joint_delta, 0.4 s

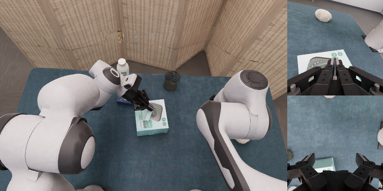R joints 1 -40 -1 -153 0 113 46, 332 -250 301, 0 0 -100, -100 1 0, 85. L joints 0 13 -10 -130 -57 109 77, 424 -8 171, -34 -77 -54, -94 22 28, 2. Camera 75 24 1047, 43 0 -90, 4 -100 2

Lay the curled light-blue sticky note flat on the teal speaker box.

L523590503549468444529498
